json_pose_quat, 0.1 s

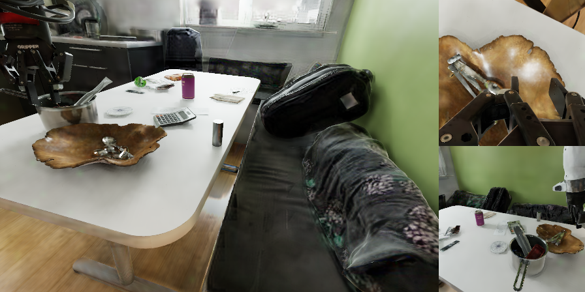R 379 71 177, -13 -24 -96, -73 68 -8, 40. Camera 260 -494 331, 70 53 -49, 63 -78 6
{"arm": {"position": [0.379, 0.071, 0.177], "rotation": [0.107, 0.389, -0.911, 0.089], "gripper": 0.040}}

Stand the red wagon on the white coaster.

{"arm": {"position": [0.401, 0.100, 0.166], "rotation": [0.091, 0.465, -0.875, 0.102]}}
